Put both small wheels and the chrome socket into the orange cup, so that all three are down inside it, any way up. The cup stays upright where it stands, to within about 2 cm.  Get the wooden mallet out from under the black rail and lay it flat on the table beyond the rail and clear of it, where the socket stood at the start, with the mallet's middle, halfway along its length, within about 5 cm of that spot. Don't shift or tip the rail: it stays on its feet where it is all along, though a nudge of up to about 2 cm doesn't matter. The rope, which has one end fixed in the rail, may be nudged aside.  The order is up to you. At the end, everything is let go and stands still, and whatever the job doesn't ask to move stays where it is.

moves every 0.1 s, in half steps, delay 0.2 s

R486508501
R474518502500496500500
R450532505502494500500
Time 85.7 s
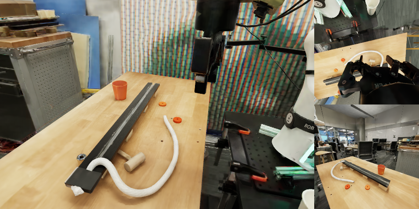C528 R529539340503600492452494413083e640437355

R430544508502492500500
R414552511504490499500
R407556513504490499500
R402558512503490497470
R402556510503488497470
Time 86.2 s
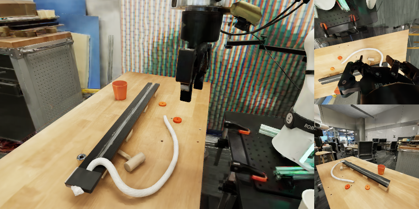C528 R519546341501600493454494411083e629435356

R402556510504488499474
R402554510504488499484
R404554510504488499493
R404554510502488500500
R403556508502488500500
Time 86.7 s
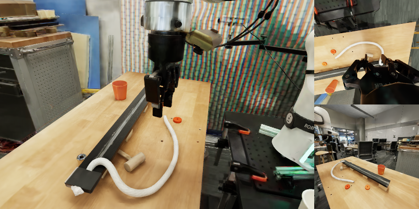C528 R503556343501600495459496409053e608435359

R404556510502488500500
R402556510504486499500
R402556510504488499500
R400558511502488500500
R400558513502490500500
